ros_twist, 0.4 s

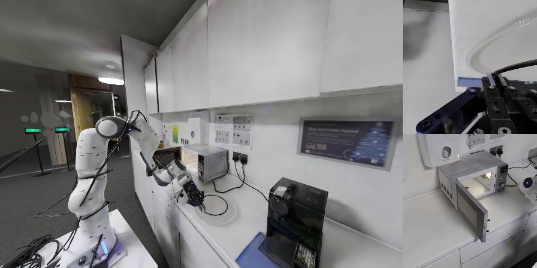R 404 -382 48, -10 -82 -56, 100 -9 -3, 6. Camera -68 -763 562, 76 63 -14, 64 -77 -1

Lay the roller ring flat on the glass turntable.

twist: {linear: {x: 0.000, y: -0.003, z: -0.027}, angular: {x: 0.01, y: -0.01, z: -0.01}}
gripper: {position: 0.000}
